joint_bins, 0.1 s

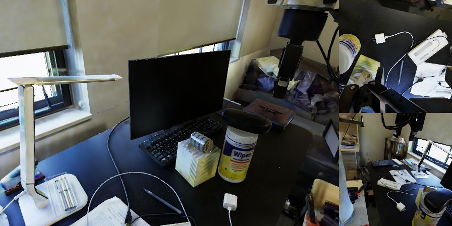R joints 3 -47 -5 -146 3 98 -9, 301 7 436, -2 10 -99, -16 98 11, 88. Camera 235 516 616, 50 -72 -48, -80 -60 7

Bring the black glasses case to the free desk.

124 133 132 131 125 126 140 255
